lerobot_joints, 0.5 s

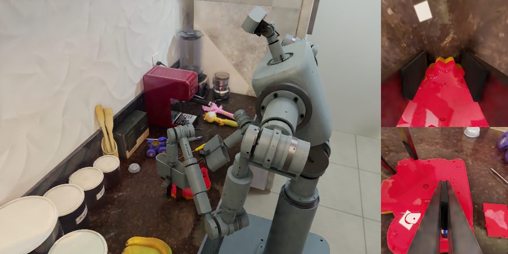R joints 134 -98 -145 -106 -14 78 26, 324 93 57, 65 35 -67, 48 -88 1, 0. L joints -125 -94 135 -119 -2 127 -119, 358 217 14, 0 0 -100, 95 -30 0, 48. Camera -27 995 948, 31 -77 -56, -93 -37 0
{"right_j1.pos": 133.6, "right_j2.pos": -98.2, "right_j3.pos": -144.6, "right_j4.pos": -105.6, "right_j5.pos": -14.2, "right_j6.pos": 77.9, "right_j7.pos": 26.2, "right_grip.pos": 0, "left_j1.pos": -124.9, "left_j2.pos": -94.3, "left_j3.pos": 134.9, "left_j4.pos": -118.9, "left_j5.pos": -2.2, "left_j6.pos": 126.5, "left_j7.pos": -118.7, "left_grip.pos": 54}

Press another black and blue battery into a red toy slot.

{"right_j1.pos": 133.3, "right_j2.pos": -99.3, "right_j3.pos": -144.8, "right_j4.pos": -108.7, "right_j5.pos": -15.1, "right_j6.pos": 81.4, "right_j7.pos": 25.3, "right_grip.pos": 45, "left_j1.pos": -125.2, "left_j2.pos": -94.5, "left_j3.pos": 134.6, "left_j4.pos": -118.7, "left_j5.pos": -2.0, "left_j6.pos": 126.7, "left_j7.pos": -119.1, "left_grip.pos": 3}
